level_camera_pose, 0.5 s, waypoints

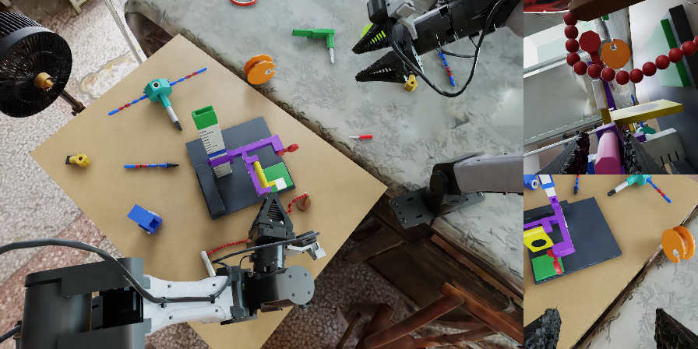R 167 469 399, -79 61 1, 1 0 100, 60. L 5 621 188, 4 12 99, -34 94 -10, 25. Camera 709, -2 93 37, 100 2 0
R542617350421561501501500600060 L501655297504512599466594490025

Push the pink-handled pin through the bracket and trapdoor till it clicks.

L501655297504512599466594490010
